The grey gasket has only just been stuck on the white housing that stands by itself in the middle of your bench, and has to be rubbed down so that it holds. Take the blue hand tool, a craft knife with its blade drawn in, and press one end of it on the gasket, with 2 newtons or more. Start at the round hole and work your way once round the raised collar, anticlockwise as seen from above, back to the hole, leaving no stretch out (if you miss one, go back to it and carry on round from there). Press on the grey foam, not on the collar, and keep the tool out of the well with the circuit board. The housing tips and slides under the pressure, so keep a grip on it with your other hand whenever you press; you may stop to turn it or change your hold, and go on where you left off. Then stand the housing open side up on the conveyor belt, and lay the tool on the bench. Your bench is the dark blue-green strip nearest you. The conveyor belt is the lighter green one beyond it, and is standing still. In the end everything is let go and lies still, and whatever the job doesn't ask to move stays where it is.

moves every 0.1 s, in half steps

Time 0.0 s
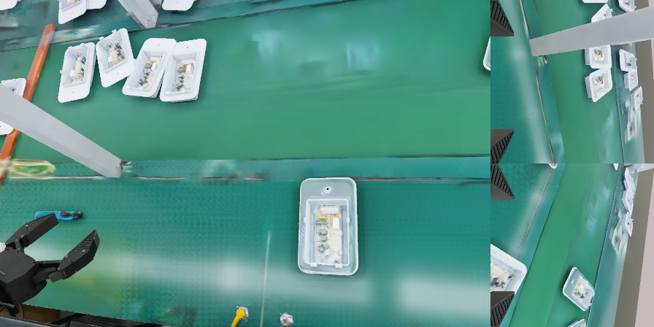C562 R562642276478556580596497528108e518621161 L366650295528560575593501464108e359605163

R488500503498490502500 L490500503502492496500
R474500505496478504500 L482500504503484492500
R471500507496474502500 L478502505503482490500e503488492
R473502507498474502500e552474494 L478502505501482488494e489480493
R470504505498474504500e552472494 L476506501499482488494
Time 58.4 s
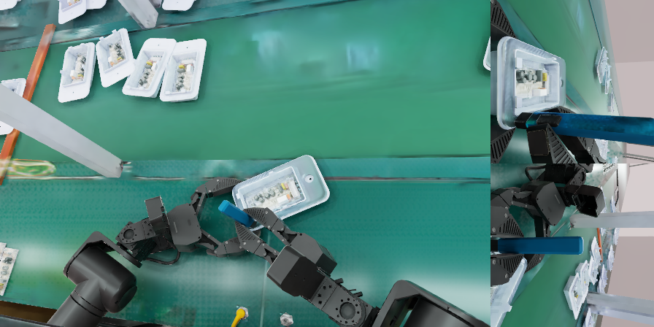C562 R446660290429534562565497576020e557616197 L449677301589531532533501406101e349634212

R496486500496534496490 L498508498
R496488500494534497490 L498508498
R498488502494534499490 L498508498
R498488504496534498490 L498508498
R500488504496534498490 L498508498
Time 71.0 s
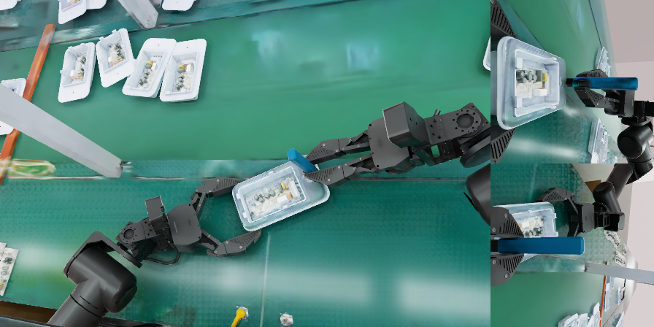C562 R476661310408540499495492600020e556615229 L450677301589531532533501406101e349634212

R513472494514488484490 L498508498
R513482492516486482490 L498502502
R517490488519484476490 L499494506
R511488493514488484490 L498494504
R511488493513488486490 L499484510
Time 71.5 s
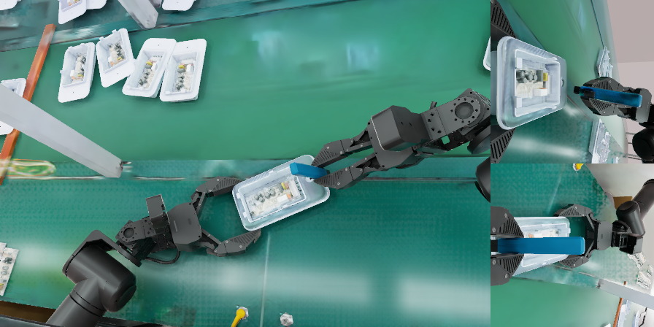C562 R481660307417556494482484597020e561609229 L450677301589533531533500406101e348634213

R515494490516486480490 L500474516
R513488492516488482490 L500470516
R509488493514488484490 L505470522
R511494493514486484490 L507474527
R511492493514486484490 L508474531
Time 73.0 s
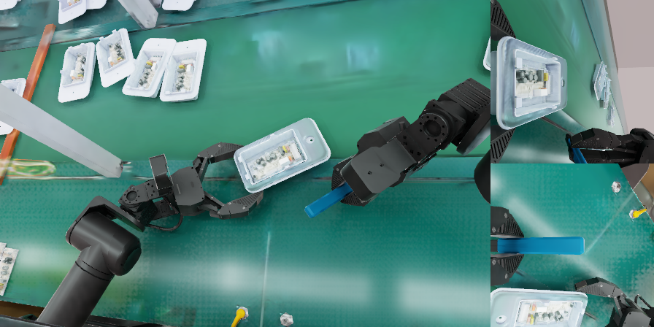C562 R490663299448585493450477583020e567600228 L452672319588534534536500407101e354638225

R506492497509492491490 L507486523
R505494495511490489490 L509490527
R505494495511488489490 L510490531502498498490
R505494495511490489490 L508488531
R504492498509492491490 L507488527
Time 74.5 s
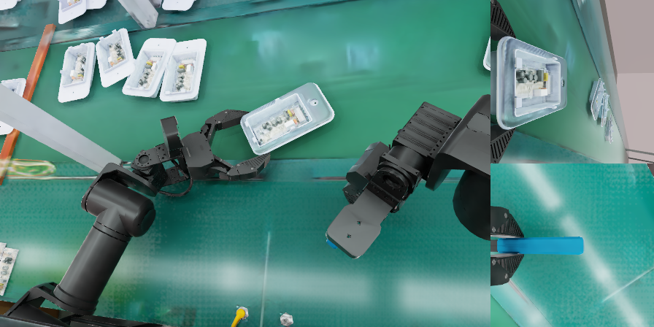C562 R498667293479598502427483566020e570595226 L456673338587534536539500408101e362640240

R505500493512486484490 L507492529
R503500494512486484490 L509490529
R502498496509490489490 L509490523
R502502498509490489490 L506492519
R504506498512488484490 L506498517
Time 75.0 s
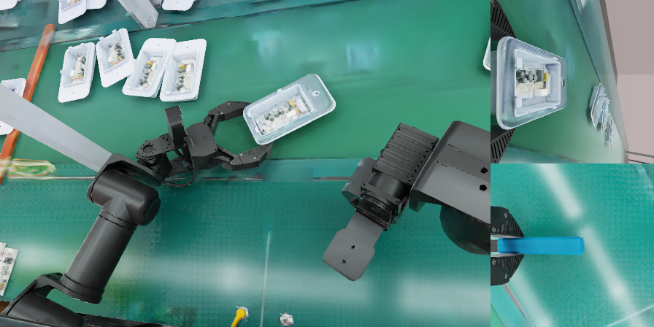C562 R501669292494599509419490558020e570596226 L457674344587534537539499408101e366640245

R499508494512486484490 L506498517
R495504495509488489490 L506496513
R496504496507490491490 L505494509
R496504500507490491490 L505496507
R496504498507492493490 L505496505
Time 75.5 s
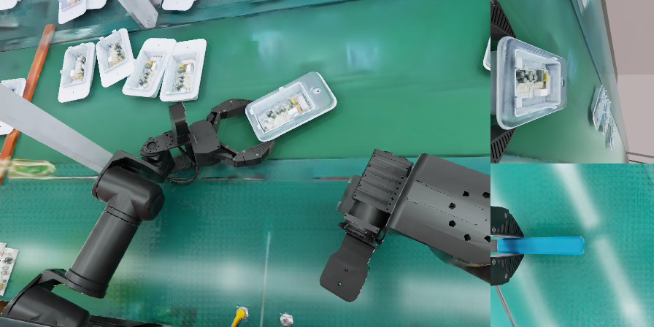C562 R503672290504599515414496551020e569598226 L457676347587534537539499408101e367640247

R496502498507492493490 L503496506
R498502498507492493490 L505496505
R496502500505492493490e501496508 L505494505
R494500501504494496490e501494510 L505492505e491496507
R497498506504496498490 L502492504e489494507
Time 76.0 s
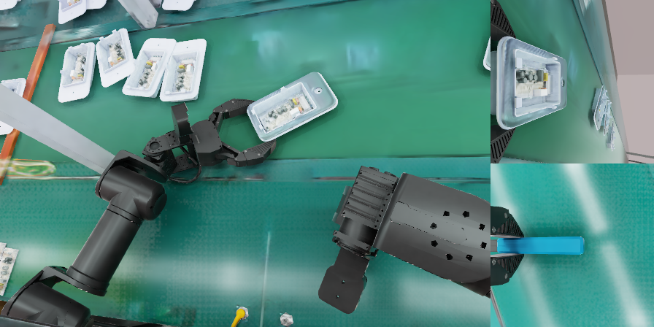C562 R503674289509598518412499548020e568598227 L458678347587534537539499408101e368639249

R497498506504496500490 L500494504
R496500504504496500490 L502494504
R496502504504496498490 L502496504
R496504502 L502496502
R494502503504496500490 L502498502
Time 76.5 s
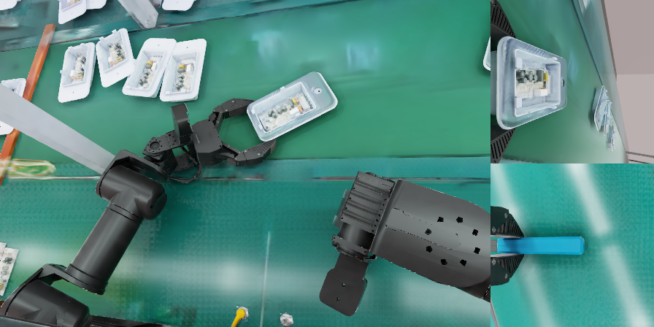C562 R503676289511597520412501547020e568599227 L458678348587533537539500408101e367639249

R495502505 L502500502
R495502505 L502502500
R495500505 L502504500
R495498505
R495498505
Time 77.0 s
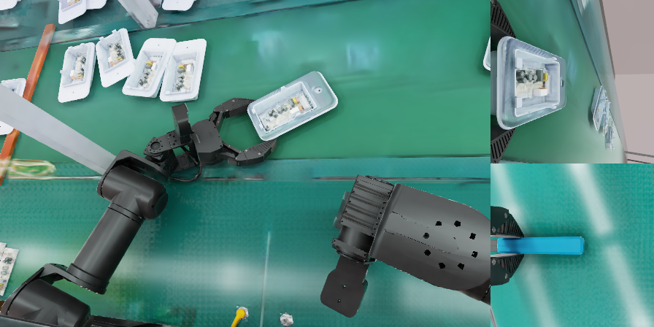C562 R503677289511597521411500546020e568599227 L458678348587532537539500408101e368639250

R495498505
R494498503
R494498503
R494498503e503494506
R494498503e503494506
R496498502
R496498502
R496498502
R496498502
R496498502
R496498502
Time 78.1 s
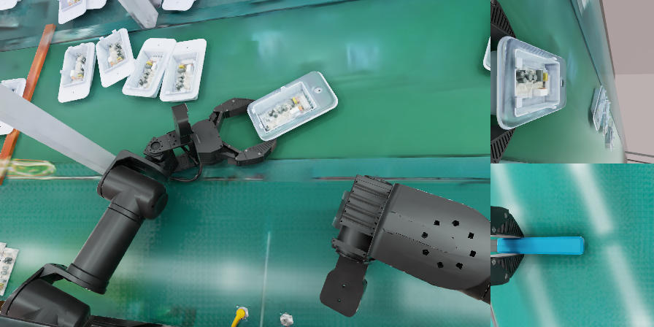C562 R503677290511597521411500546020e568598228 L458678348587532537539500408101e368639250

R496498502500498502524 L500502498500498500514
R496498502500498502524 L500502498500498500508
R496498502502498500521 L500504498500500500506
R494496503502498500510
R492496503
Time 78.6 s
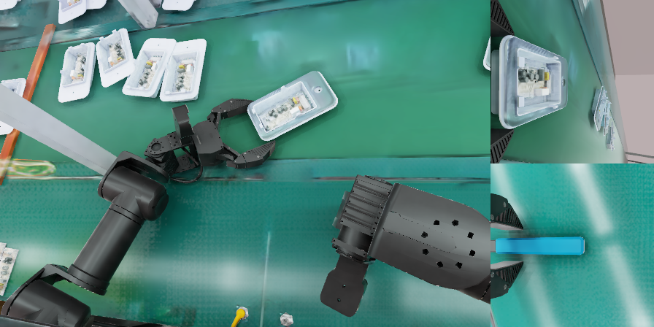C562 R503678289511597520411500546042e568599228 L458679348587532537539500408108e368639249

R496496502
R498496502
R498496502
R500486502502500500506 L496488498
R500478502500500500506 L490476497
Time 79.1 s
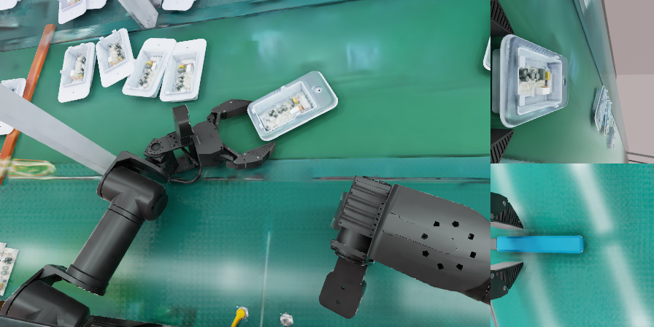C562 R502676289510597521411500545045e568598228 L457678347587533537539500408108e367639249

R502480502 L490476499
R502480504 L490470499
R502476502 L487470495
R500472504 L483466496
R502472504 L485466496
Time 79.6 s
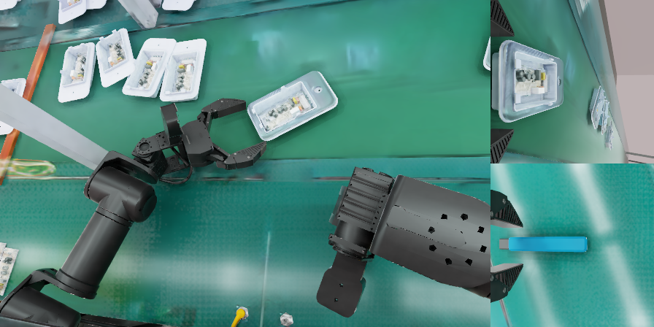C562 R502670289510597520411500545048e569596228 L454673346587533537539500408108e363638247

R502472502 L485464496
R502480502 L490472497
R500480502e507480507 L490472497
R502476502e507478507 L490468497
R502472502 L488462497
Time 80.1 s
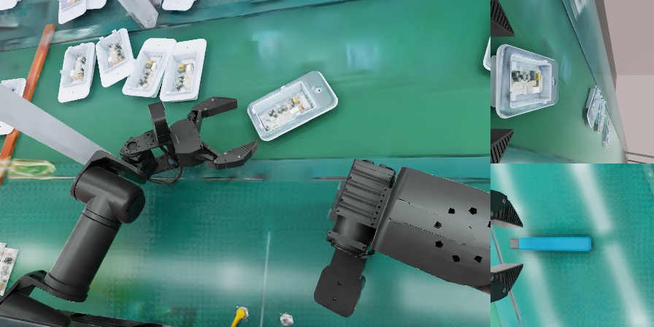C562 R502665289510597521411500545048e570593229 L451668345587533537539500408108e359638245

R502472500 L490462497
R502472502 L490462497
R502476504 L492466499
R502486504 L496478500
R500494502 L498488500
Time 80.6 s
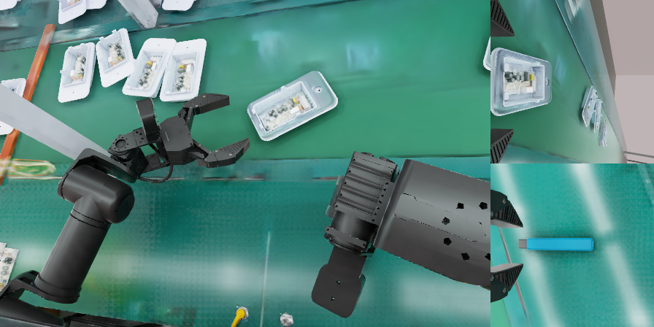C562 R503660290510597521411500545048e571591230 L449663344587533537539500408108e357637244

L500490500
L500488502
L500488502
L500490502
L500492502
L500494500
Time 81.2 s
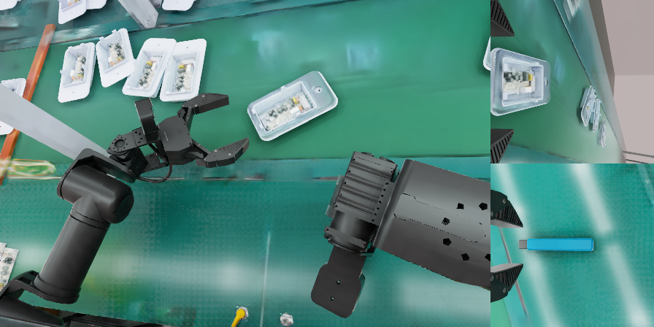C562 R503660290511597521411500545048e571591230 L449662344587532537539500408108e356637244

hold
hold
hold
hold
hold
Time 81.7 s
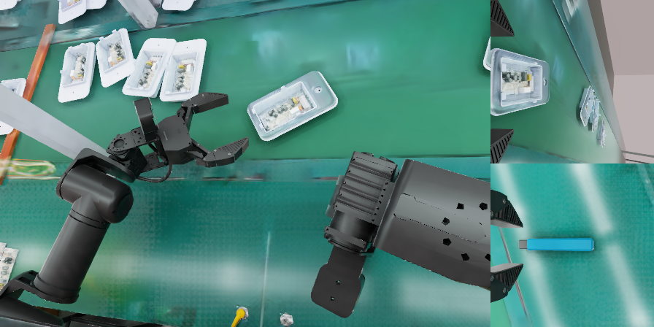C562 R503660290511597521411500545048e571591230 L449662344587532537539500408108e356637244

hold
hold
hold
hold
hold
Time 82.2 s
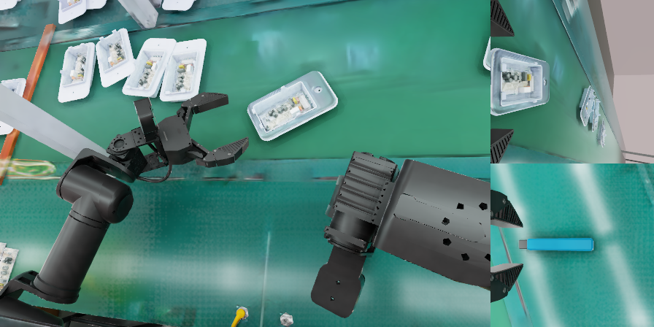C562 R503660290511597521411500545048e571591230 L449662344587532537539500408108e356637244

hold
hold
hold
hold
hold
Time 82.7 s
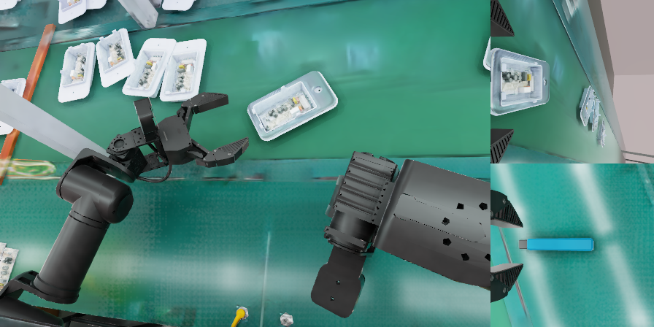C562 R503660290511597521411500545048e571591230 L449662344587532537539500408108e356637244

done
